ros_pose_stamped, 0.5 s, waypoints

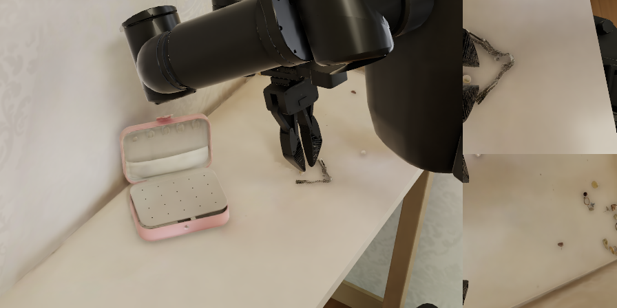R 263 -229 92, 53 9 -84, 15 -99 -1, 92. L 281 20 28, -35 -5 -94, -15 99 1, 17. Camera -561 733 964, 64 -42 -64, -55 -84 0
right_pose: {position: {x: 0.2625, y: -0.2286, z: 0.0918}, orientation: {x: -0.957, y: -0.069, z: -0.280, w: 0.028}}
right_gripper: {position: 0.0924}
left_pose: {position: {x: 0.2810, y: 0.0200, z: 0.0276}, orientation: {x: 0.074, y: -0.981, z: 0.010, w: 0.177}}
left_gripper: {position: 0.0174}

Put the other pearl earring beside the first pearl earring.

left_pose: {position: {x: 0.2806, y: -0.0841, z: 0.0434}, orientation: {x: 0.363, y: -0.912, z: 0.071, w: 0.178}}
left_gripper: {position: 0.0184}
